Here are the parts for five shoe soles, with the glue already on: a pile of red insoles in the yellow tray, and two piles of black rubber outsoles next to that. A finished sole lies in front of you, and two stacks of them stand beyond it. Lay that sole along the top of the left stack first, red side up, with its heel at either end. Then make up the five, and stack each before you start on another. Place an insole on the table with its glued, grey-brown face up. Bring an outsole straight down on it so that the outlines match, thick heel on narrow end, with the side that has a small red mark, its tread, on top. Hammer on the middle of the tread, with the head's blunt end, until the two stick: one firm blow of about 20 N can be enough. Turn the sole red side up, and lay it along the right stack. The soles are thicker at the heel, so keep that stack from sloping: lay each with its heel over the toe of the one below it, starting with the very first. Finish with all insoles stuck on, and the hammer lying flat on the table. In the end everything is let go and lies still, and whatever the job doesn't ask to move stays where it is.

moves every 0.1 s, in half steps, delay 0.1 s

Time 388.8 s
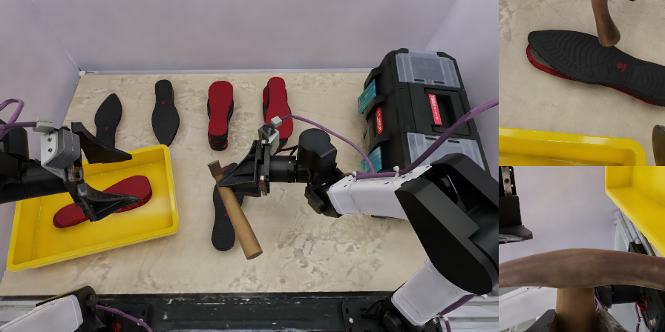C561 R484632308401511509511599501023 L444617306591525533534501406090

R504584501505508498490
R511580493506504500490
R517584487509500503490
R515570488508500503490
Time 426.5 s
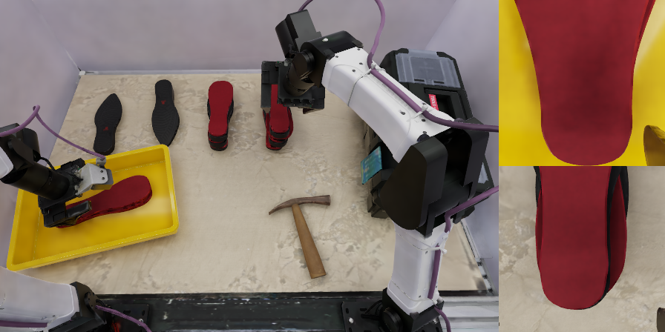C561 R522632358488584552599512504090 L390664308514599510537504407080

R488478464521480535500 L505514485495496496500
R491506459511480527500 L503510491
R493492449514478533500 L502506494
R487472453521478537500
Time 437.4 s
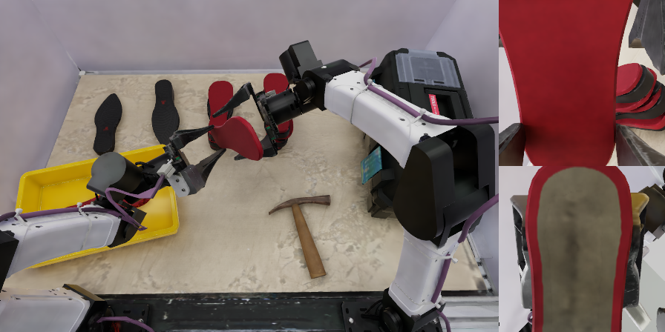C561 R486613324409534477541569441090 L483617327587487547542568440049

R499506502
R499506502
R499506502
R499506502498500499460
R499504502498500499460
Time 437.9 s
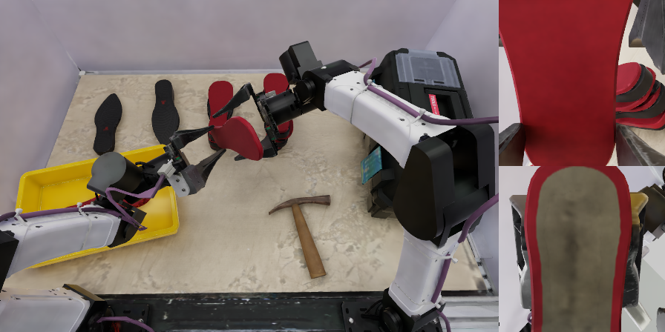C561 R486613324409534477541569440080 L483617327588487547542568440049

R499504502498500499460
R499504502498500499460
R499504502498500499460
R499504502498500499460
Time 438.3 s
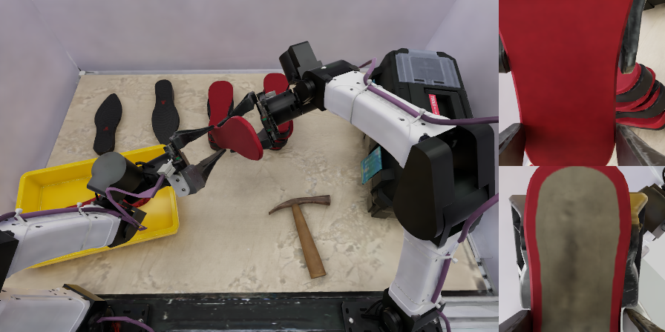C561 R486613324409534476541569440052 L483618327587487547542568440049

R499504502499500497460
L501498498500500500540
L501496498502500501540
L501494498502500501539
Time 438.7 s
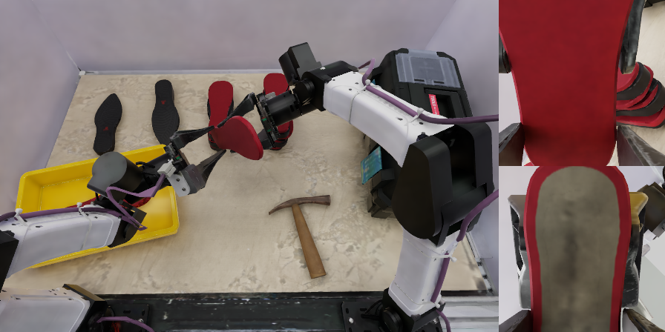C561 R486614324409534475542566438052 L483618327587487547542567439085

R499494502 L498496499502500501506
R499488504508502501490 L498496499
R499488504508502501490 L500496500
R499488504508502503490 L501496498
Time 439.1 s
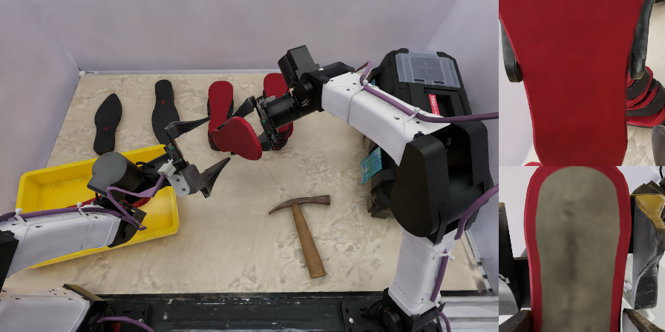C561 R486615324410535475543565437052 L483618327588487547542567439089

R499488502508500503490 L501496498
R501486503508500503490 L494496498
R505488504506500502490 L493500495
R511488506 L483504489
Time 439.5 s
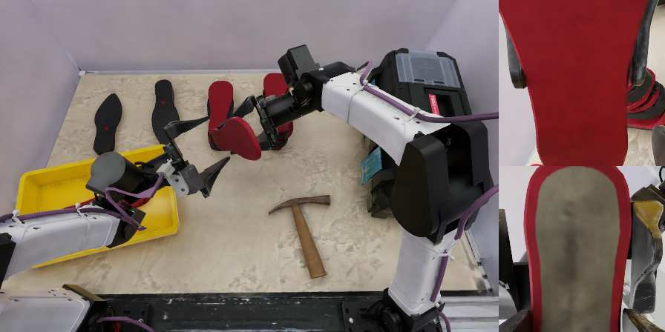C561 R486615324410535476542566438052 L483616327588486546542568440089

R516490508 L473508482
R525494513 L459516479496498501500
R529500513501500498490 L450526473491496501500
R529508513505500491490 L448538490483490500500
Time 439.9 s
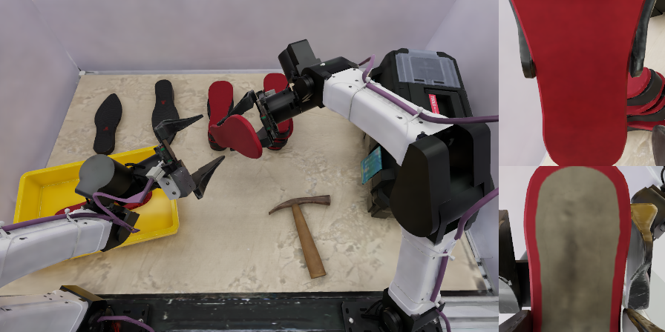C561 R487611325409535477542570442052 L479614325587484547543569443089

R528518512506498483490 L449540505477486498500
R517528506513498471490 L452548534466478494500
R510538502518496462490 L451560553458470491500
R506548494521498454490 L451566572451464489500
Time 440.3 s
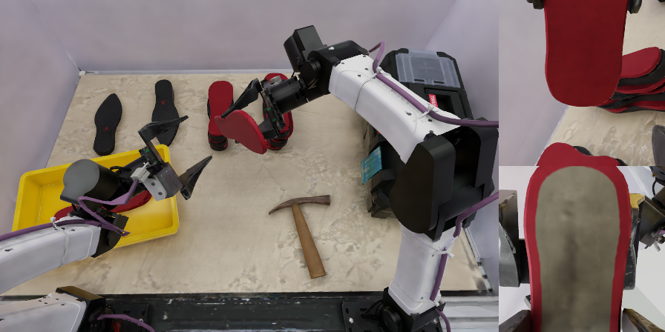C561 R489609328412544481547572449052 L472615327583486553548566442089

R503554491524496451490 L447568587449456488500
R502554488514496460490 L458556574457464489500
R503556491517496459490 L454554575459462490500
R506560494519498458490 L451556576457460489500
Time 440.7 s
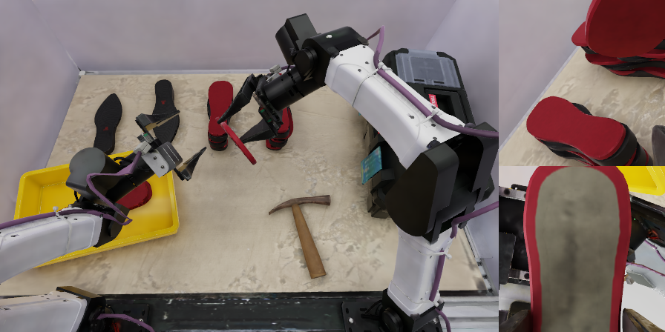C561 R488612326422561487560569459052 L467620336574492567559554440089

R508552496515498465490 L457550565464466489500
R506554496520498463490 L453556572462462488500
R506554496525496460490 L450562573458460487500
R509546499520498467490 L459554562463466491500
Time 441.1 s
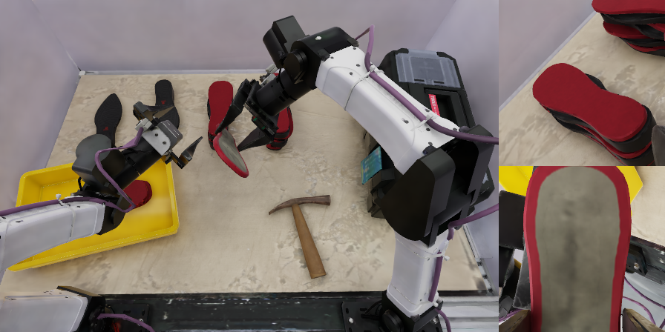C561 R487618325433574493571562466052 L463624345564499577570544443089

R507548498524496464490 L452554568462462488500
R509550499527498461490 L449558571459460490500
R510542502522498468490 L457554559465466490500
R509548499527496465490 L452562563461462490500
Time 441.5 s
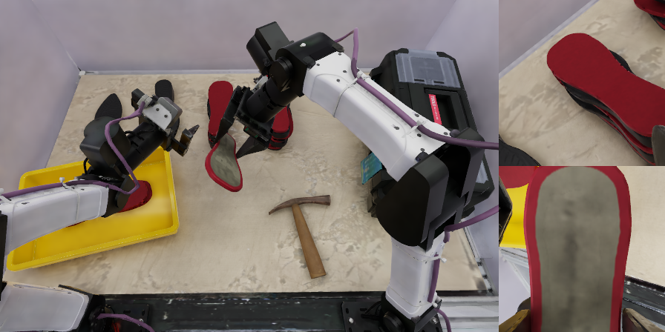C561 R485624324445584500581553473052 L458626356552508585579534449089

R510556502531496462490 L449566565459460490500
R513550505527498467490 L457558555465466490500
R512556502528498463490 L450560561464462489500
R511560504533498463490 L446568561459460490500
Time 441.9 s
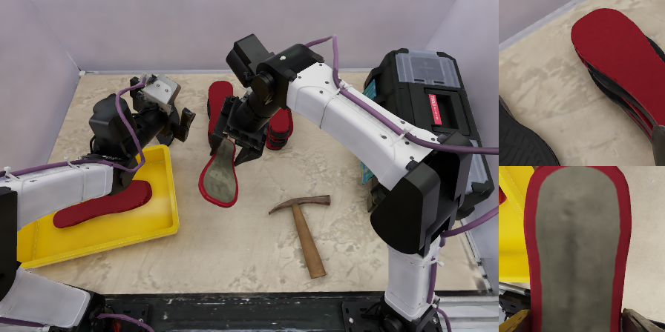C561 R484630323457590508588544480052 L454630364540517590587525457089

R514552507528498470490 L456558552467466490500
R513560505529498466490 L449562558463462491500
R511564510534498463490 L446570555459460490500
R514554514530500468490 L455562548465466492500
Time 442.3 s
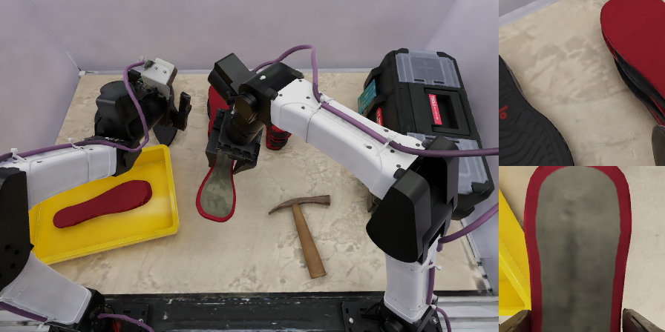C561 R483638322470594518594532486052 L450633373528528592593517467089

R511568510532498465490 L449564552464462489500
R512580513535498462490 L446572551459458490500
R517572517529500466490 L457564544467466492500
R517586512529498461490 L450568550465462492500
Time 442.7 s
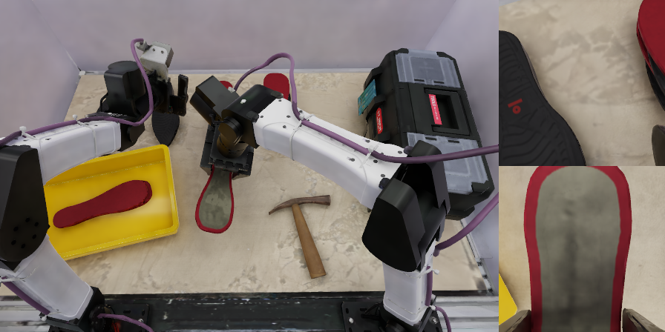C561 R482645320482594530597521493052 L445636383516538591597510479089

R515596516531500460490 L445576546459458490500
R519592518524502464490 L453566541465464492500
R522598510519500466490 L450568539465464492500
R524584515516502472490 L451574529462464493500
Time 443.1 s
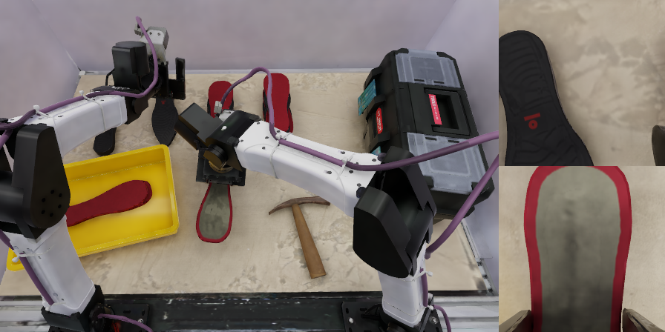C561 R481653320491592539599511496052 L441640391506548587600504491089

R526574518516502474490 L456570535464466493500
R523572513513502477490 L455568531468466495500
R523572508509502480490 L458570517468470495500
R526568505506502483490 L461566509472474496500
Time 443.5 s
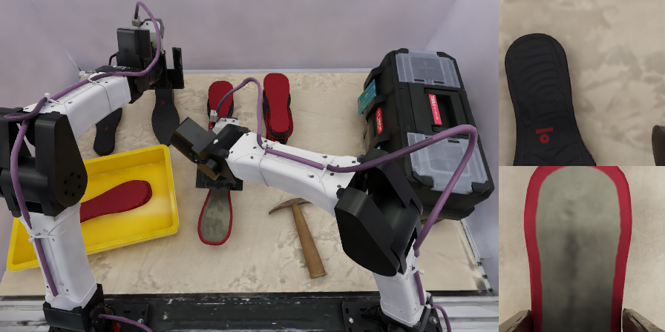C561 R480659321495590544600507496052 L437643398498557582600501503089

R528562506504502482490 L465560509475476498500
R525558507504502484490 L469556504479480499500
R525558507504502484490 L472552501481482500500
R528560504502502484490 L474550501483484500500
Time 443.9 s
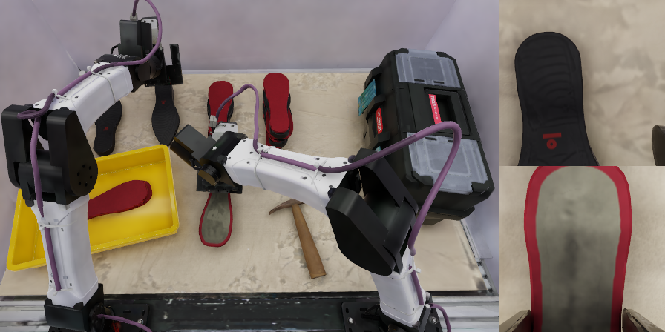C561 R480662321496589545600507496052 L435645400494563578600499508089

R529558502502502484490 L475548499485484499500
R529554502502502484490 L475544499487486500500
R529552502502502484490 L476544496489488500500
R529548502502502484490 L478542496491488501500
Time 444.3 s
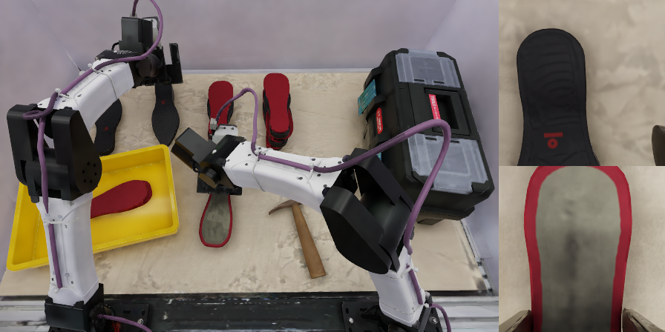C561 R480664322496589545600507496052 L435646401493565575599499511089

R530546500502502484490 L479540499493490502500
R532544499502502484490 L481538500493490502500
R532542499502500484490 L483536500493492502500
R532540499502500484490 L487524500496494501500
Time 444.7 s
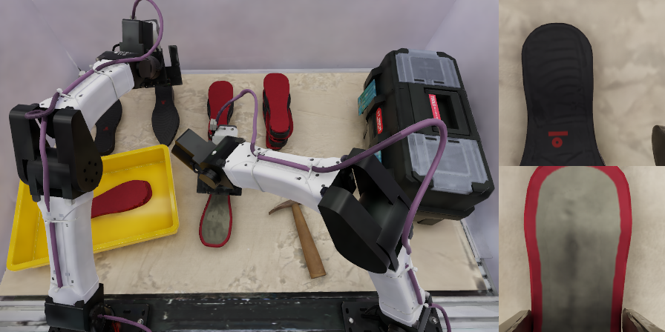C561 R480665322496589546600507496052 L433650400490567573599500514089

R530538500502500484490 L494506500
R525534501501500485490 L499492502
R519524500500500489490 L503488503
R510512502 L504490501
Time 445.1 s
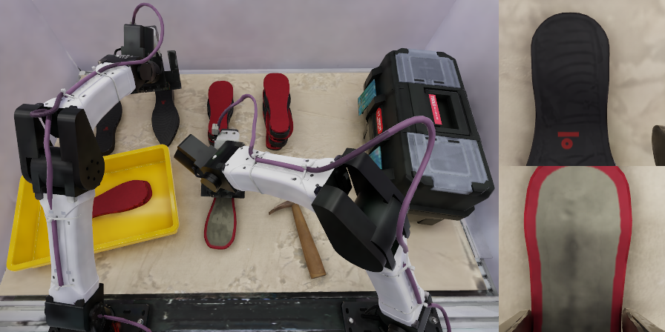C561 R483670321502589546600500496052 L432652400488569572599500516089

R506500502 L504490501
R501496503 L503490503
L503490503
L504490501
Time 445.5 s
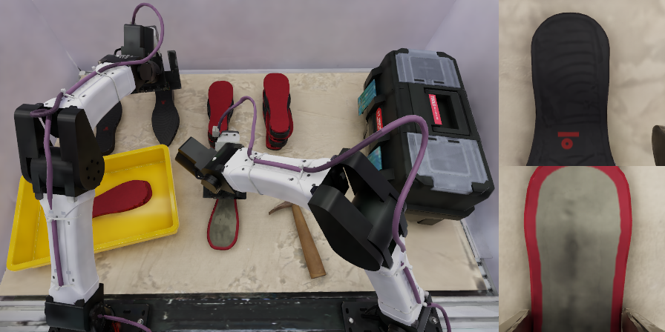C561 R484671321503589546600499496052 L432652400488568572599500516089

L504490501
L501490503
L501490503
L502490501
L502492501
L502492501
L502494501
L503494499
L503494499
L503494499
L503494499
L503494499
L501494498
L501496498
L500496500
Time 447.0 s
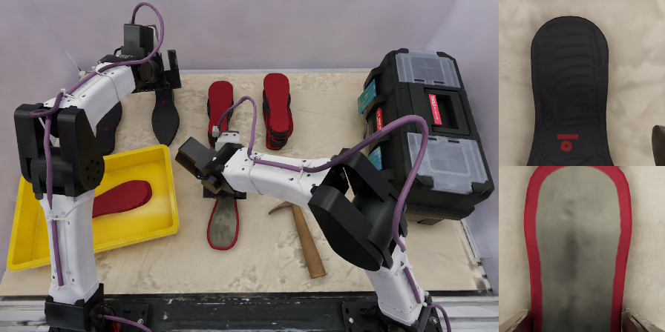C561 R484671321503589546600499496052 L432651400488568573599500516089

hold
hold
hold
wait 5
R497498501502500501539
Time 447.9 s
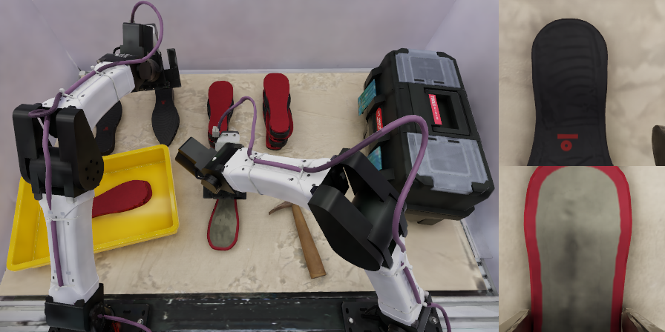C561 R484671321503589546600499496051 L432651400489568573599500516089

R497496501502500501539
R497496501502500501537
hold
R499498502
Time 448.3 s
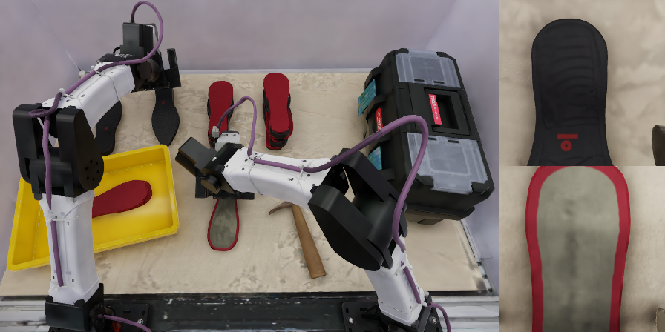C561 R484671321503589546600499496089 L432651400489568573599500516089

R499498502
hold
R499492502 L500510500
R499488502 L500516500
R499474502 L500538500
R499460502 L499556502499498502500
R501442503 L500576500
R504428499 L499588502497496501500
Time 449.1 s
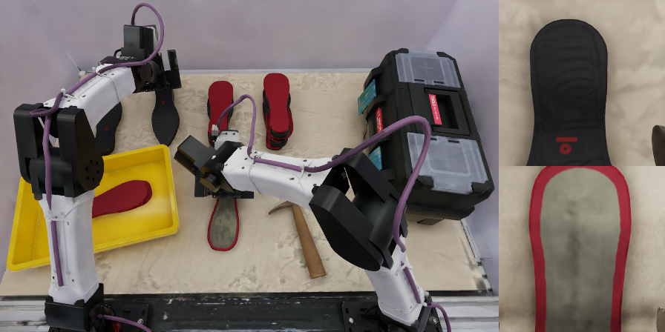C561 R483668322502589546600499496089 L432653401489567573599499516089

R522426493500498500500 L497584503
R541432487501494498500 L495582502
R568450476499490497500 L494576498495496502500
R589472466498484495500 L493570495493496502500
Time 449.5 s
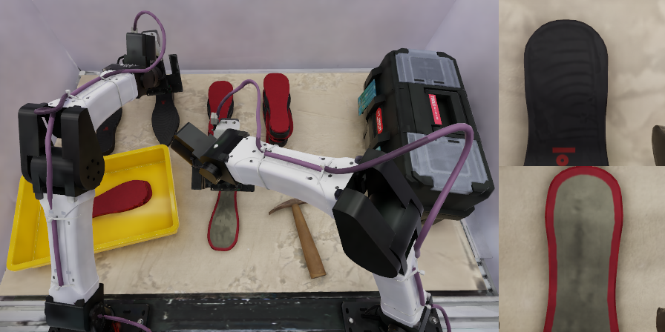C561 R485656321499587548600503498089 L432656402489565575599499516089

R591496467495484492500 L494566494493496502500
R585504471495482496500 L494562494493496502500
R575508474498480499500 L495562492490496503500
R582510468498478499500 L495564492490496503500
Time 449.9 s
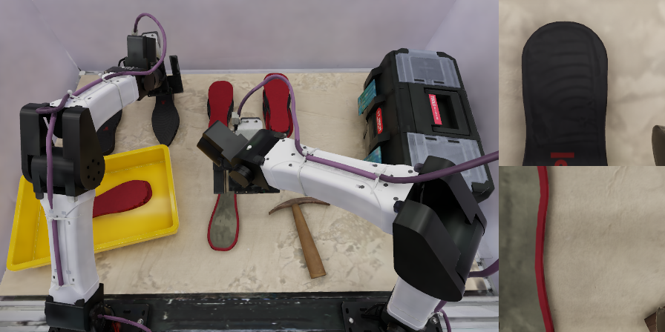C561 R500653316499589546600499503089 L432657402489564576599498516089

R561506477500482500500 L493558491490496503500
R555502482501480503500 L495542492493496502500
R558506481501480503500 L495516496
R572514473498478499500 L497492503
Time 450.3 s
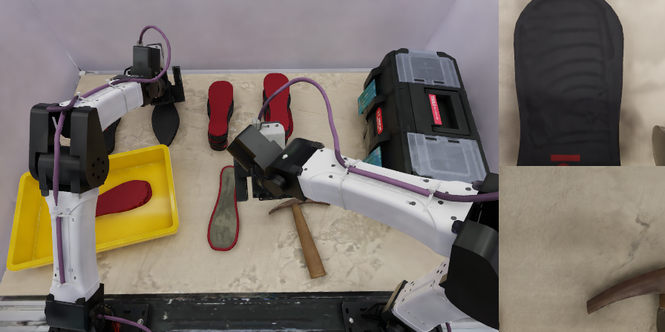C561 R511652313496588547599500510089 L431666400487568572599501517089

R561512477498482499500 L498486506
R547510483499482502500 L501486504
R536514483497482501500 L501488503
R537518481498484499500 L501488503
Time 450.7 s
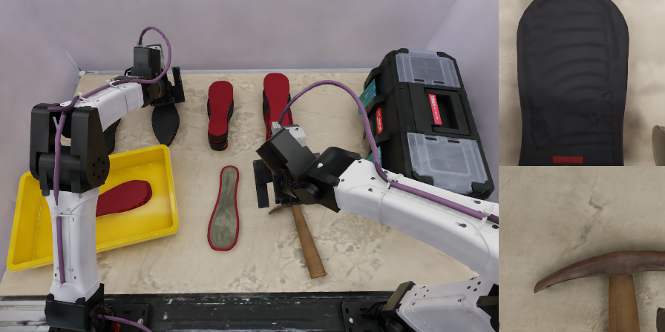C561 R521651310493588547599500516089 L431666400487568572598501518089

R531516484498486499500 L499488502
R524516487498488499500 L501490503
R519516490497490501500 L501488503
R512518491496492501500 L501490503
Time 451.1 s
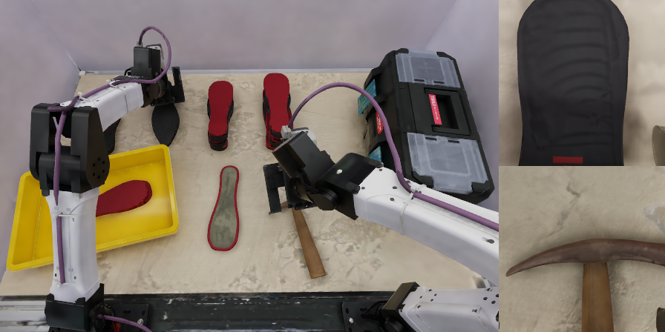C561 R525650308491588547598500520089 L431666400487568572598500518089

R512520490496492499500 L501490503
R514518490496492499500 L501490503
R519518488496492499500 L501490503
R517518489497492501500 L499490502
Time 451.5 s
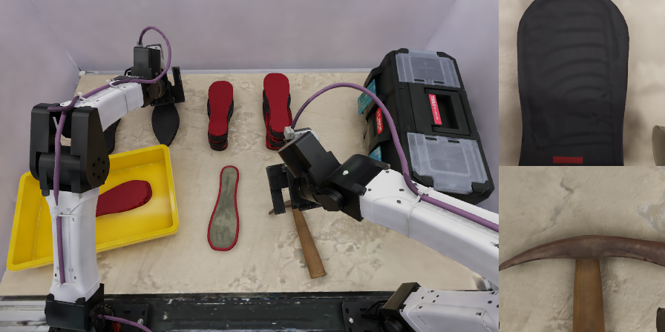C561 R527650308490588547598500521089 L431666400487568572598500518089

R512518490496494501500 L499490502
R505520491496494499500 L501490503
R500520494496494499500 L501490503
R500520494496496499500 L501490503
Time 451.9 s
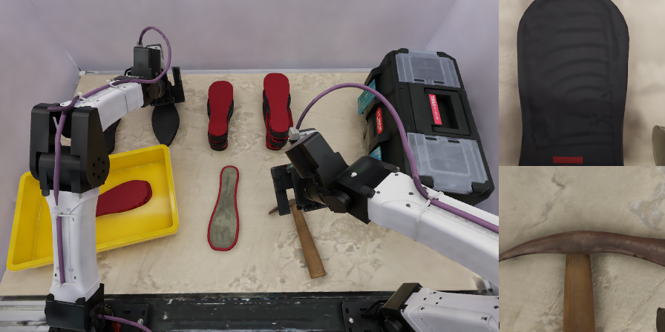C561 R528650307489588547597500522089 L431666400487568572598500518089

R500520494 L501490503
R500520494 L501492503
R499516496 L501492503
R498510499 L499492502
